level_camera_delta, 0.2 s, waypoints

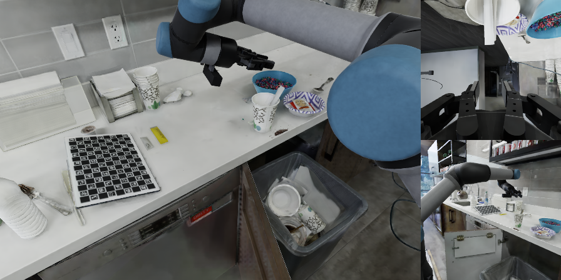R 141 282 676, 90 34 27, -28 0 96, 34. Camera 524, -3 64 77, 100 5 0

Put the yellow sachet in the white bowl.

R490513498506505508499
